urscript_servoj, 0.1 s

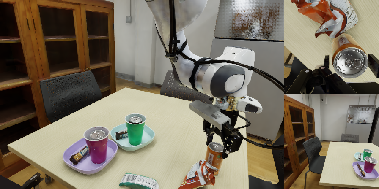R joints -34 41 -3 -99 2 140 5, 534 -398 93, 0 0 -100, 71 71 0, 68. Camera -14 -329 481, 87 34 -36, 38 -93 2
servoj([-0.5893, 0.7161, -0.0598, -1.7305, 0.0423, 2.4457, 0.0849])
rq_move(56)

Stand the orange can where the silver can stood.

servoj([-0.5892, 0.7132, -0.0584, -1.7322, 0.0426, 2.4446, 0.0856])
rq_move(174)
